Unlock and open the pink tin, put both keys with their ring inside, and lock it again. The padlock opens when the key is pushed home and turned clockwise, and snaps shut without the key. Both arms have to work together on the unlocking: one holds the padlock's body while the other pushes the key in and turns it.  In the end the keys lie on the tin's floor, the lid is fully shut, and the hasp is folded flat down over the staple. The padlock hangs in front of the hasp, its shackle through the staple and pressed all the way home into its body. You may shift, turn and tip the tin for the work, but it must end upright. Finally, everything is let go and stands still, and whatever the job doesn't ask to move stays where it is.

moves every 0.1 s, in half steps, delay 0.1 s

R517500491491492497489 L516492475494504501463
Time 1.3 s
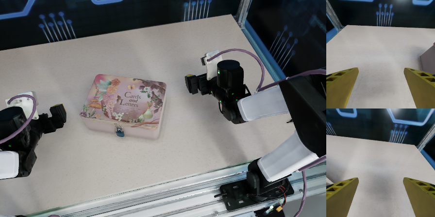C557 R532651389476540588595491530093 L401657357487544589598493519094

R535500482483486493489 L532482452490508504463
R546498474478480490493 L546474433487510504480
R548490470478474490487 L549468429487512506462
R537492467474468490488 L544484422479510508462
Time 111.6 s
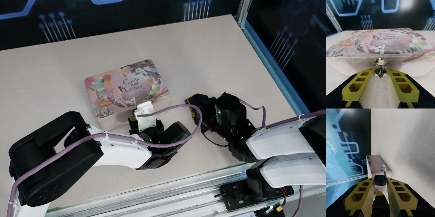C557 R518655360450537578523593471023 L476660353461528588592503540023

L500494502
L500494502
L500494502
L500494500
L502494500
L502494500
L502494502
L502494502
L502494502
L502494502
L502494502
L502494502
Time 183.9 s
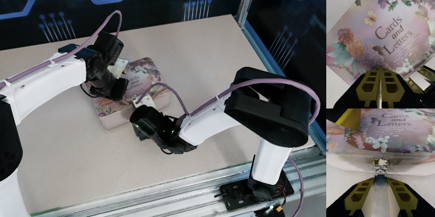C557 R479667353459561568587503549023 L461652364511595530595499469000

R496492503 L495508493
R496492503 L493510493
R496492503 L493508493
R496492503 L493508493
R496492503 L495508493
R496492503 L495508493
R496492503 L495508493
R496492503 L495510493
R496492503 L495508493
R495488505 L493510493
R495484507 L492514491
R493480507 L490516490
R491476510 L490518488497500505500
R490472512 L487518486495500505500
R488468514 L487518486495500507500
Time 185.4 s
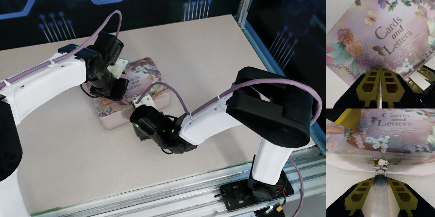C557 R479667353460562567587502549023 L461652364512595530595498469000

R488468512503502506490 L487518486495500507500
R486468513505502505490 L485518486495500507500
R484468513505502507490 L485518486493498507500
R484468513506502509490 L485518486493498509500
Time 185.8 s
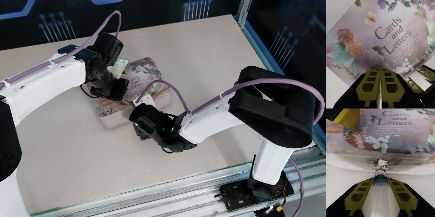C557 R480667353461564566587501550023 L462652364513594530595497469000

R484470513506502509490 L485518486493498509500
R484470513506502509490 L485518486495498509500
R484470513506502509490 L485518486495498507500
R484470513506502509490 L485518486493498507500
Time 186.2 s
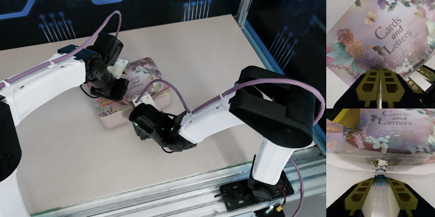C557 R480667353462565566587500549023 L462652364513594531595497469000

R484470513506502511490 L485518484493498507500
R484472511506500511490 L485518484493498509500
R483474509506500511490 L485518484493498509500
R483476507506500509490 L485520484493498509500
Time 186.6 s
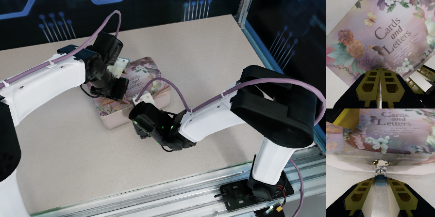C557 R480666353462564567587501549023 L462652365513594532595497469000

R487482504506500509490 L483520485491498510500
R487486504505500507490 L485522482491498508500
R489486506505500507490 L485522482491498508500
R489492506510502509490 L487522484491500508500
R491500508516502511490 L487520484491500508500
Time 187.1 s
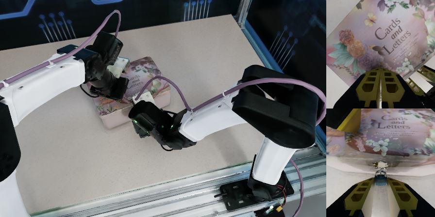C557 R479665354462563567587501549023 L462651365513594533595498469000

R493506507520504513490 L489520484491500508500
R497520505522504512490 L488524480487500508500
R504530499517502505490 L490532475484500511500
R507540495514502502490 L491534471482500511500
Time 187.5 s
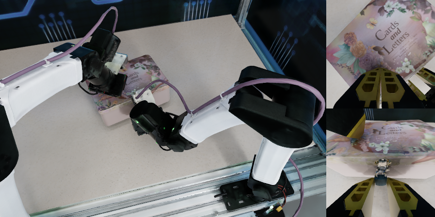C557 R477662356458554573588504547023 L461649367513592536595498470000

R511548492514502500490 L493534471481502509500
R512554488510500496490 L494538466479502510500
R514562485509500494490 L496540464479502508500
R518564485509498494490 L496538464479502508500
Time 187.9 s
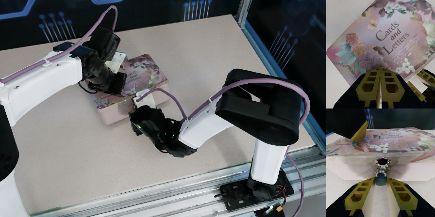C557 R476661358457545579589505545023 L460648368512592537596500471000

R517564483507498493490 L496538464479502508500
R519562483502496489490 L498536464479502508500
R521558480498496486490 L498534464479502508500
R521558480495496485490 L498534464479502506500
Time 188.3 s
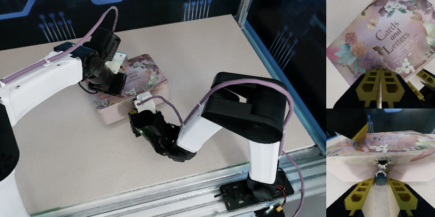C557 R476662358457538582589505545023 L460648368511592537596500471000

R523560478493496485490 L498536462479502506500
R523562478493496485490 L498536462479502506500
R521560478493496485490 L498536462479502506500
R521556482493496483490 L498534466481502507500
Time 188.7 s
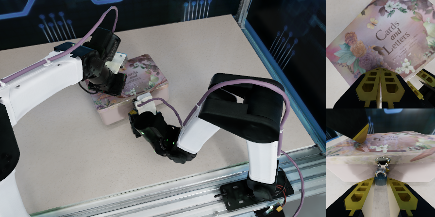C557 R476663358456537582589505545023 L460649368512593536596499471000

R520546486493498483490 L495528470485502507500
R519534493494500487490 L494520475487500508500
R515528495494500489490 L490516479489500508500
R513526496494500489490 L490514479491500508500
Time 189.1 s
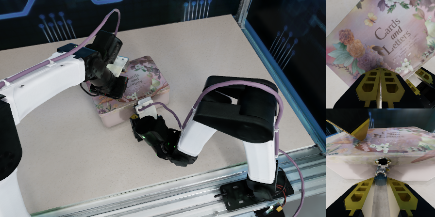C557 R477666356456539581589503546023 L461651366512594532595498469000

R512522498494500491490 L489512482491500508500
R510520498494500491490 L487510484491498508500
R510518498495500493490 L489510484493498507500
R510516498495500493490 L489508486493500505500
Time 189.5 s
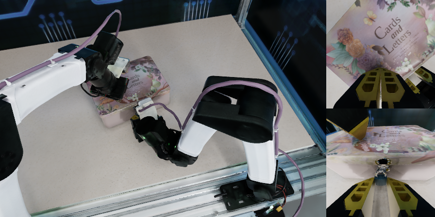C557 R477667356456540581589503546023 L461652365512594531595498469000

R508516497497500492490 L489508486493500505500
R507516495497500492490 L489508486493500505500
R507516495497500492490 L489508486493500505500
R508516497497500492490 L489508486493500505500
R508514499497500492490 L489510486493498505500
R506512497497500494490 L489508486493500505500
R504512497 L489508486493500505500
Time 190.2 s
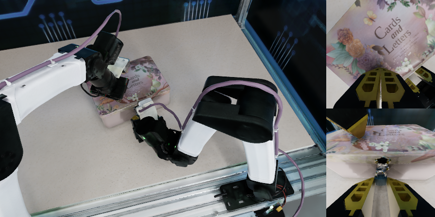C557 R477667356457540581589502546023 L461652365512594531595498469000

R503510495 L489510486493498505500
R504510497 L489508486493500505500
R504510497 L489508486493500505500
R504508497497498496509 L489508486493500505500
R502506498 L489510486493500505500
R500504498497498496520 L489508486493498505500
R498502498497498496519 L489508486493500505500
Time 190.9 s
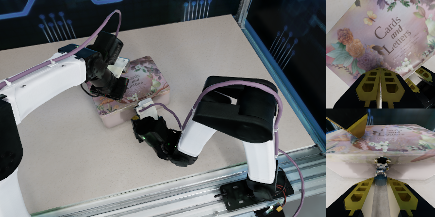C557 R478668356458542581589500546031 L461652365512594531595498469000

R496496499498498500511 L489508486493500505500
R488484502501498508500 L489510486493500505500
R484478503502498512500 L489508486493500505500
R483474505504498511500 L489508486493498505500
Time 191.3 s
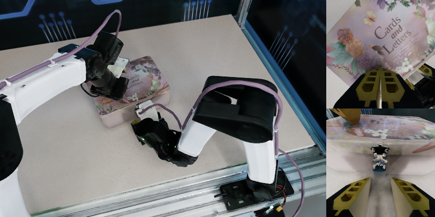C557 R480671355460546580589496546042 L461652365512594531595498469000

R483474505504498511500 L489508486493498505500
R483474505504498511500 L489508486493500505500
R485476505504498511500 L489508486493500505500
R485476505504500511500 L489508486493500505500
R487478504504500510500 L489508486493498505500
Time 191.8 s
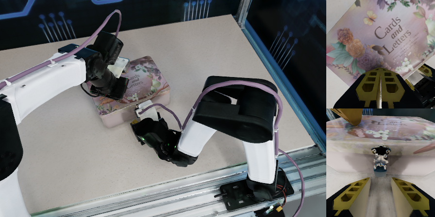C557 R479670355459545579588498547042 L461652365512594531595498469000

R490482504503500508500 L489508486493500505500
R494488503 L489508486493500505500
R498496500 L489508486493500505500
L489508486493498505500
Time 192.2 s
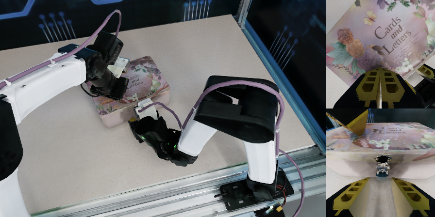C557 R477668355457542580588501547042 L461652365512594531595498469000

L489508486493500505500
R509494484 L495500493496500503500
R519486466 L500492500500500500500
R531482454 L498468498
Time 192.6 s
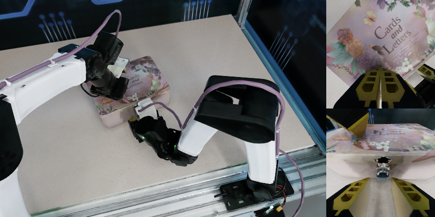C557 R477666355456541580588502547042 L461652365512594531595498469000

R543492444497502492500 L498444498
R552508449495506485500 L488426492506500499514
R558518458497508480500 L485412496517500495510
R557524466497510480500 L487402504529500491507
